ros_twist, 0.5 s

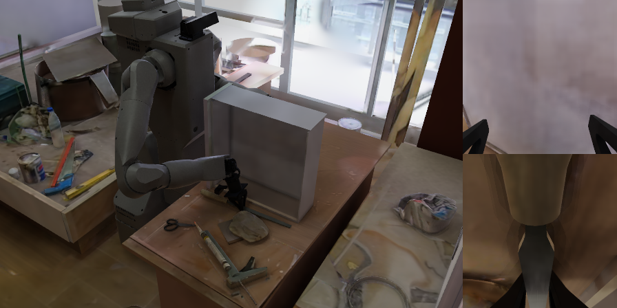R 406 -95 15, 34 3 -94, -9 100 0, 19. L 366 177 261, 48 -88 -4, -88 -48 0, 89. Camera 1199 -1331 1299, -47 68 -56, 82 57 0

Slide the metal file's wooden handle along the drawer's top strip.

right_twist: {linear: {x: 0.004, y: -0.002, z: 0.019}, angular: {x: 0.01, y: -0.02, z: 0.00}}
right_gripper: {position: 0.036}
left_twist: {linear: {x: 0.000, y: 0.000, z: 0.000}, angular: {x: 0.00, y: 0.00, z: 0.00}}
left_gripper: {position: 0.090}
